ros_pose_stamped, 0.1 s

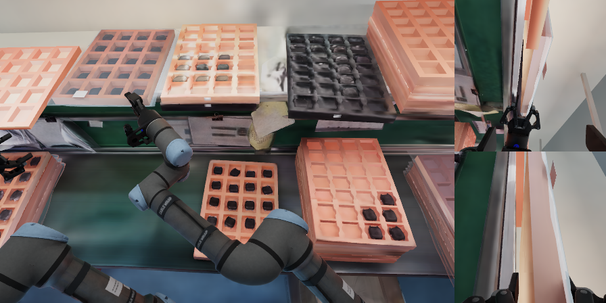R 745 406 523, 73 68 9, -8 -4 100, 46. L 543 698 516, 72 -69 8, 2 14 99, 88. Camera -4 1 1138, 64 7 -76, 5 -100 -5
right_pose: {position: {x: 0.7454, y: 0.4063, z: 0.5229}, orientation: {x: 0.260, y: 0.624, z: 0.671, w: 0.304}}
right_gripper: {position: 0.0459}
left_pose: {position: {x: 0.5427, y: 0.6983, z: 0.5157}, orientation: {x: 0.607, y: 0.304, z: 0.250, w: 0.690}}
left_gripper: {position: 0.0876}

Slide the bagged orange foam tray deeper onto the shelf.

right_pose: {position: {x: 0.7451, y: 0.4060, z: 0.5232}, orientation: {x: 0.264, y: 0.628, z: 0.668, w: 0.300}}
right_gripper: {position: 0.0048}
left_pose: {position: {x: 0.5427, y: 0.6982, z: 0.5158}, orientation: {x: 0.608, y: 0.303, z: 0.250, w: 0.690}}
